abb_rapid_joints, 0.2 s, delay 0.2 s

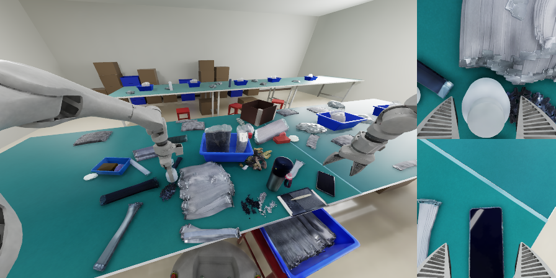R joints 73 -70 -149 -55 144 -56 -28, 497 -657 130, 20 -15 -97, -64 -77 -1, 98. L joints -59 41 136 -92 -63 49 -35, 517 272 45, 0 0 -100, -92 -39 0, 91. Base. Camera 52 26 628, 82 2 -57, 2 -100 -1
T_ROB_R: MoveAbsJ [72.6,-69.8,-148.9,-55.2,143.9,-55.8,-27.5], vmax, fine, tool0;
T_ROB_R: g_MoveTo 98.1;
T_ROB_L: MoveAbsJ [-59.3,41.2,136.3,-92.4,-62.8,48.7,-34.6], vmax, fine, tool0;
T_ROB_L: g_MoveTo 90.6;
Set_base [0.0,0.0,0.0];

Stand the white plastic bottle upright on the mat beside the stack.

T_ROB_R: MoveAbsJ [72.6,-69.8,-149.1,-55.0,143.9,-56.2,-27.6], vmax, fine, tool0;
T_ROB_R: g_MoveTo 100.1;
T_ROB_L: MoveAbsJ [-59.3,41.2,136.2,-92.4,-62.7,48.8,-34.6], vmax, fine, tool0;
T_ROB_L: g_MoveTo 91.6;
